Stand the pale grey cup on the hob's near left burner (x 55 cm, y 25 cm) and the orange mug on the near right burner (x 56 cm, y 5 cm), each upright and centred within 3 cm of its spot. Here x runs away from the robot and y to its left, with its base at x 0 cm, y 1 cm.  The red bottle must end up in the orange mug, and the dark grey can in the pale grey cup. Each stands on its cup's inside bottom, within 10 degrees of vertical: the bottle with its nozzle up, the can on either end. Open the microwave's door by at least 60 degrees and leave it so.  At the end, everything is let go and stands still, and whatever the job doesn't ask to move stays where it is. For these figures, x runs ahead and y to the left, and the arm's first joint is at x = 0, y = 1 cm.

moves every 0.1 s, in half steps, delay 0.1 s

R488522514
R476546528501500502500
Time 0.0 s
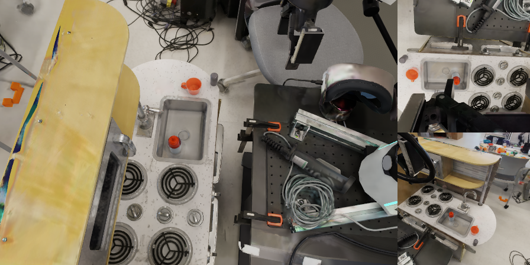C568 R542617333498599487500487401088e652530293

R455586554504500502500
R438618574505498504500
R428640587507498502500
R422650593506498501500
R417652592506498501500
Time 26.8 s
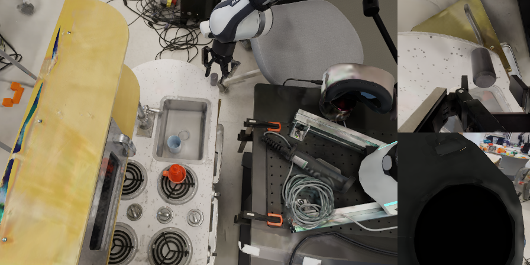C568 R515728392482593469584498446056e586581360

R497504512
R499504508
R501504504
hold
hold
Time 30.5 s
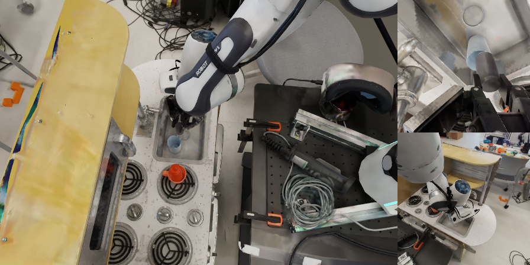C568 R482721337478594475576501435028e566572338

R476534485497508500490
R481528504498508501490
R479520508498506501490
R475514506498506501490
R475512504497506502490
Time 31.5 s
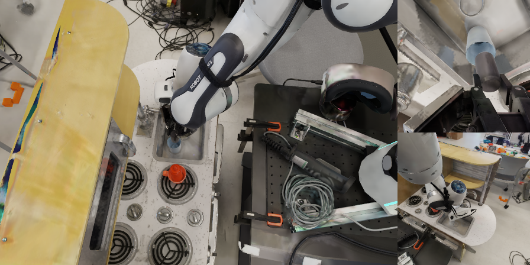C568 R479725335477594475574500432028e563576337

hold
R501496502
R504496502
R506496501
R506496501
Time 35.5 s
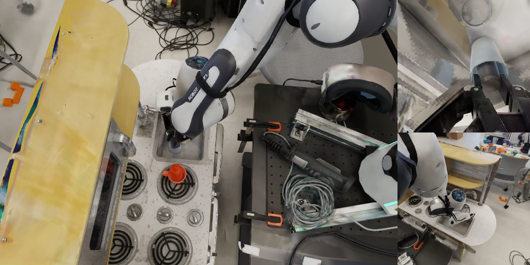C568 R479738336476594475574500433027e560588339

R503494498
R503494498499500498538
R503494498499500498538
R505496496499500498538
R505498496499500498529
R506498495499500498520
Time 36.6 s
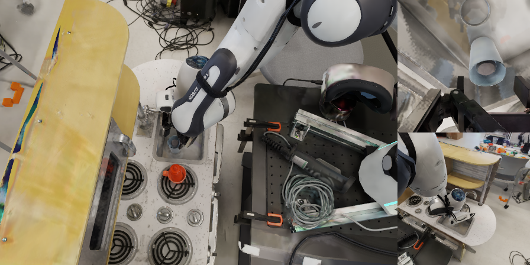C568 R479737335477594475574500433065e560587339

R493538500
R498544497
R496540498
R491534502
R486526505
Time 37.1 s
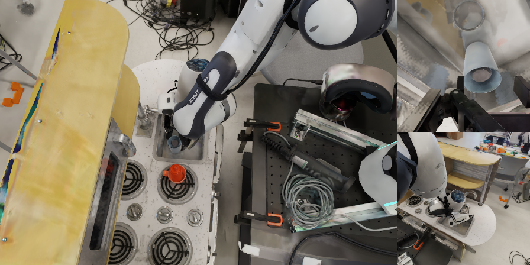C568 R481740334479594474574498433065e559588339

R482520506
R482520506
R482520506
R484518505
R487514502
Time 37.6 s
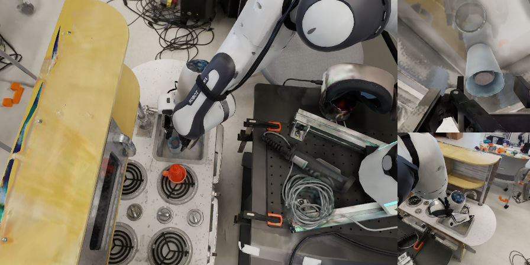C568 R480742335478594474573499432065e559590339

R491508502
R494502499
hold
R499496498
R502496499
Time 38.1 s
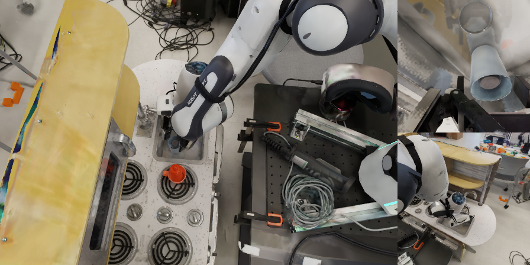C568 R479743335477594474574500432065e558592339

R503496500
R504496499
R504498499
R504498499
R504498499
R504498499
R504498499500500500460
R504498499500500500460
R504498499500500500460
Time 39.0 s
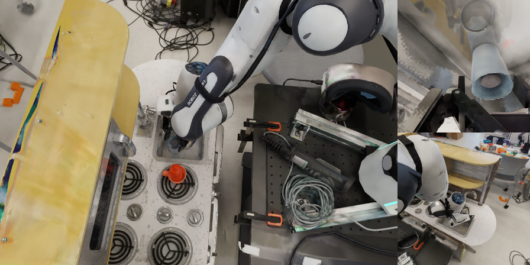C568 R478743335477594475574500433052e558592339

R503498500499500498460
R503498500499500498460
R503498500499500498460
R503498500499500498460
R503498500
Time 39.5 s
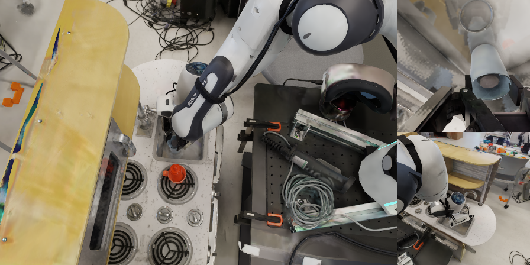C568 R479743335477594475574500433048e559592339

R512468499
R521440494
R522394493
R521354494
R529324488
R540308480
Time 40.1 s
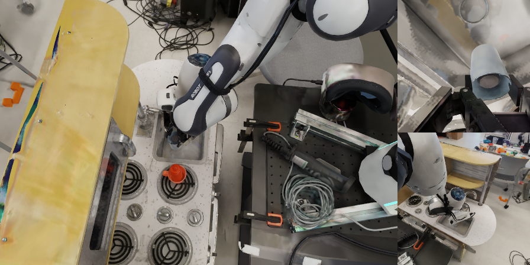C568 R479732335475594475574502433048e562582339

R548306461498500494490
R552308446498498494490
R548324417498496494490
R541340394498496494490
R534376365498494494490
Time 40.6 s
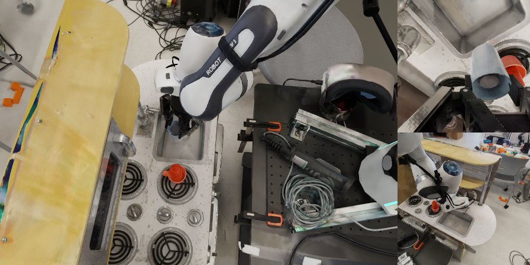C568 R484697326476594474577502436048e574555330

R528404344499492496490
R522442329499490496490
R513466320500490497490
R504480319500490497490
R497486322500492500490
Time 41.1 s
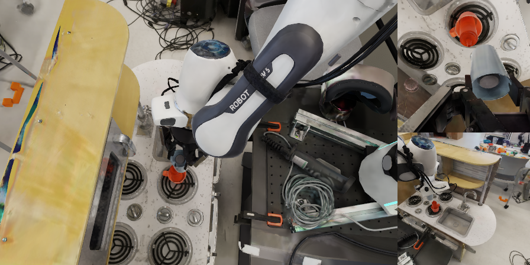C568 R488686298481594471582499443048e578543317

R488494324501492502490
R485500326502492503490
R475526334502492503490
R466554341502492503490
R446600371500494503490
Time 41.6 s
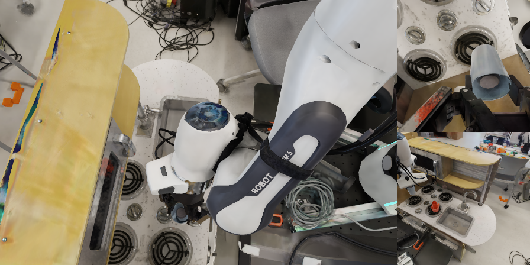C568 R489687264485594470587499452048e573544305

R427638392498496504490
R417658432
R416666458
R426644478
R435618486
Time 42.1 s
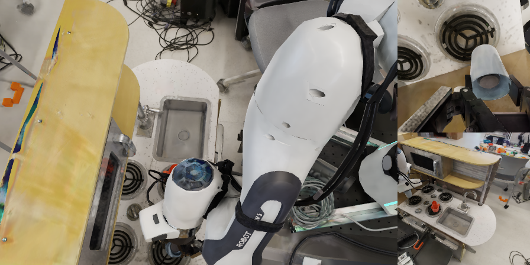C568 R483710249486594469589499455048e556561297

R451580492
R464554492
R474534492
R480524493
R478518494
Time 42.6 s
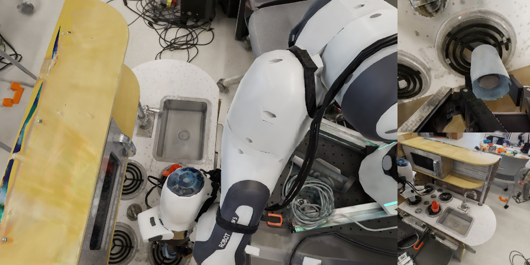C568 R481720249486594469589498454048e550571298

R478514494
R478512494
R478512494
R478512494
R478512494
R481512494
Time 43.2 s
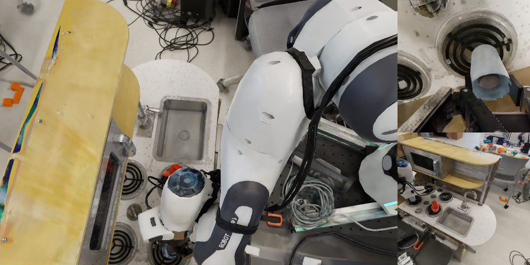C568 R480720249485594469589499454048e549572298

R486510495
R490506497
R494502499
hold
R501496502
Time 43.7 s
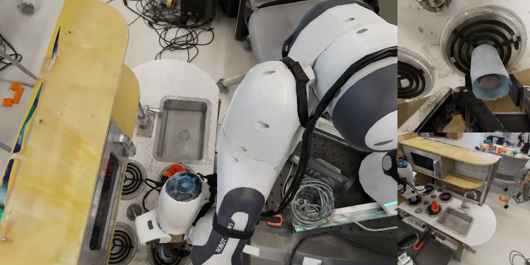C568 R478722248484594469589500454048e548574296

R504496502
R504496502
R504496502
R504496502
R504496502
R504496502
R504496502
R504496502500500497515
R504496502500500497515
R504496502500500497515
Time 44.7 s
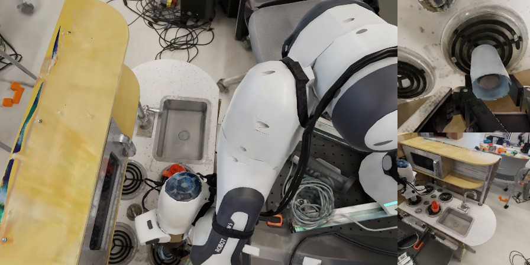C568 R478722248484594469589501454050e548574296

R506496501500500497510
R506496501
R506498501
R518468507
R527438512
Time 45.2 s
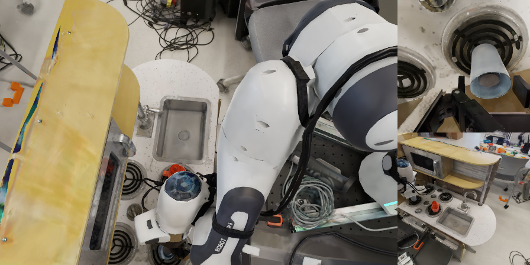C568 R478721248484594470589500454063e550571296

R533390528506492501500
R538350541510482503500
R534326562520458507500
R531318582531438512500
R525334596542420516500
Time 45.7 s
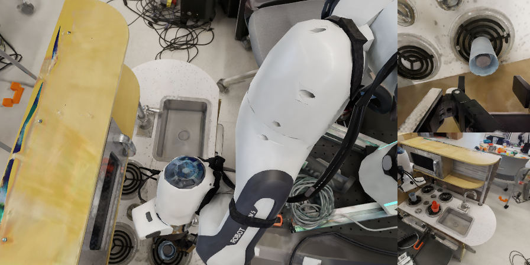C568 R480702254485595474593505464063e559558297

R521352604549412518500
R518374604552406519494
R513386600553404520494
R510392597553402520493
R506394595552402519500
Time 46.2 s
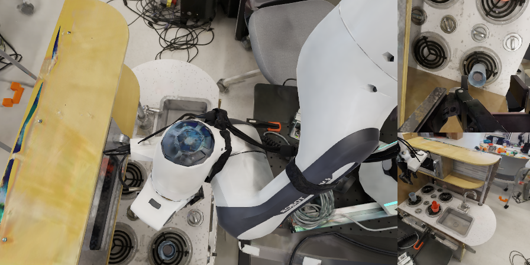C568 R482674275481598498594519528056e581538296

R502394593552402519500
R496392595552400519500
R484396595552402519495
R470398593550402520495
R440426573540418517500
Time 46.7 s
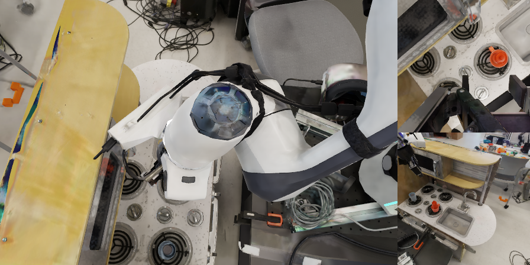C568 R481656293468594513563511577052e594531295

R412452553529434516500
R399486526516456511500
R390510507506472508500
R395526494501482504500
R404534489498488504500
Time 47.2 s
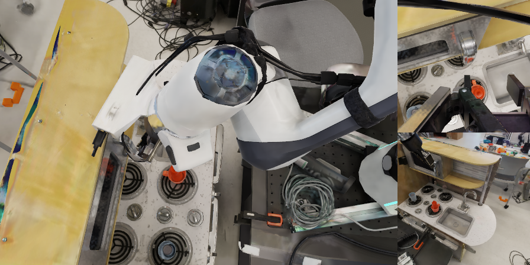C568 R471646304458589518537498593050e596530297

R423530488497490502500
R442522486497492502500
R455516486497492502500
R464510485498492504500
R468510484498492504500
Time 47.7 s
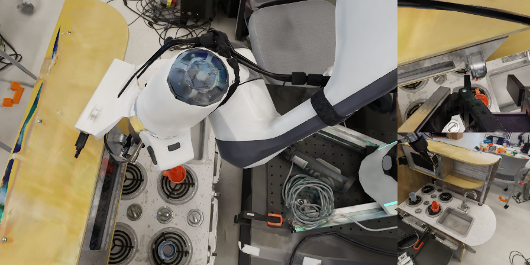C568 R464649304458589517535499593050e588533299

R469510486498492504500
R472510486497494502500
R479510488
R486506491
R494502495
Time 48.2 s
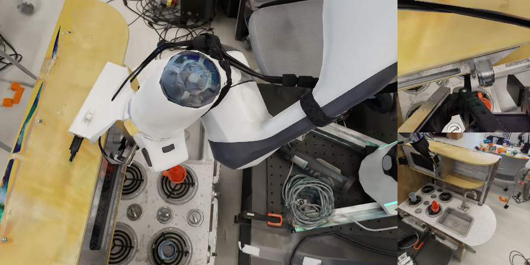C568 R461650303456589516533499594050e586535300

R499498496
R503496498
R506496498
R506496501
R506496501
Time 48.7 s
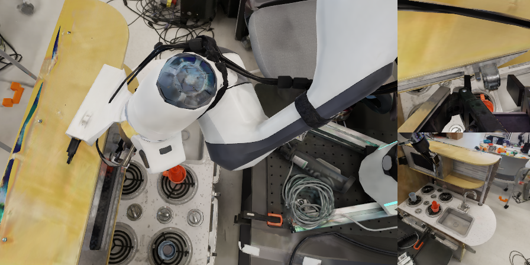C568 R460651302456589515532500595050e585535300

R507496502
R507496502
R507496502
R507496502
R507496502
R507498502
R508500501
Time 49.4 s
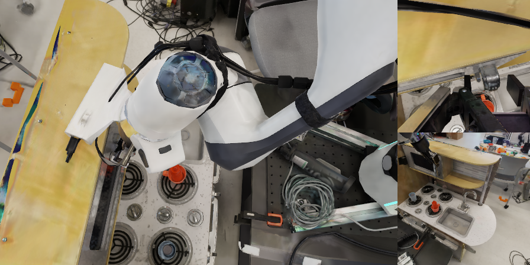C568 R460650302456588515533501595050e585535300

R508502501
R506502501
hold
hold
hold
